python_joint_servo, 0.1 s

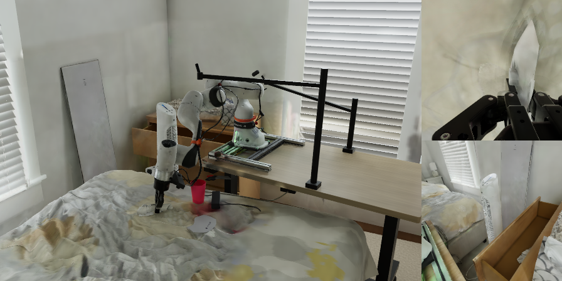R joints 77 78 22 -56 -43 135 64, 23 789 100, 14 14 -98, -72 70 0, 14. Camera -1172 2116 1073, 52 -78 -33, -83 -56 0
arm.servo_j([1.343, 1.363, 0.381, -0.980, -0.742, 2.365, 1.118])
arm.gripper.move(0.014)

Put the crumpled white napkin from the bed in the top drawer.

arm.servo_j([1.340, 1.349, 0.377, -1.006, -0.743, 2.374, 1.129])
arm.gripper.move(0.000)
